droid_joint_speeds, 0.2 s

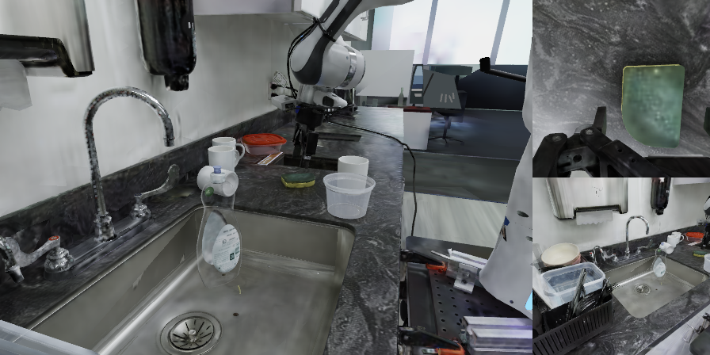R joints -28 12 -3 -130 17 146 106, 490 -262 207, 15 9 -98, 49 -87 -1, 83. Camera 263 647 487, 32 -89 -33, -94 -34 0

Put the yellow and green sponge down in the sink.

[-0.02, 0.10, 0.01, 0.02, 0.04, 0.07, -0.07, 0.00]
